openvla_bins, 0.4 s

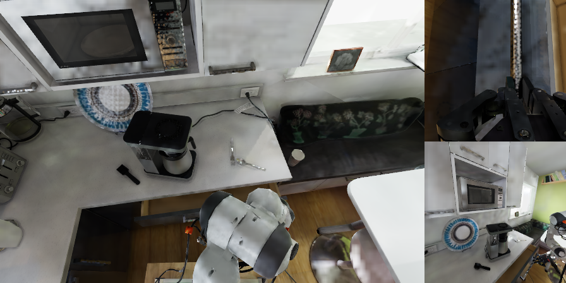R 117 383 1032, -59 -13 79, -9 -97 -23, 16. Camera 1000, 0 -55 -84

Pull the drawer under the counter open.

137 180 94 97 133 126 0
